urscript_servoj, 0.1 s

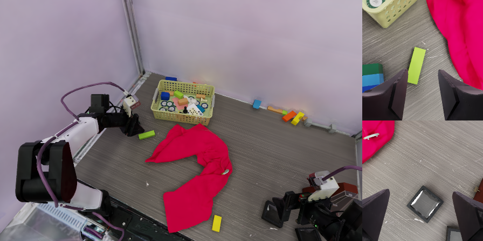R joints -10 53 42 -31 -36 -24, 266 -258 168, 69 48 -54, 54 -84 -5, 89. L joints 24 83 48 -17 47 35, 345 336 105, 68 -50 -54, -53 -84 12, 44. Camera -12 -10 803, 53 23 -82, 40 -92 0
servoj([-0.1732, 0.9208, 0.7365, -0.5464, -0.6310, -0.4189]) # right
rq_move(0) # right
servoj([0.4205, 1.4559, 0.8453, -0.2990, 0.8196, 0.6139]) # left
rq_move(130) # left

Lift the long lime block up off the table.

servoj([-0.1819, 0.9540, 0.8071, -0.6525, -0.7001, -0.5560]) # right
servoj([0.4401, 1.5050, 0.9386, -0.4514, 0.8762, 0.8129]) # left
rq_move(132) # left
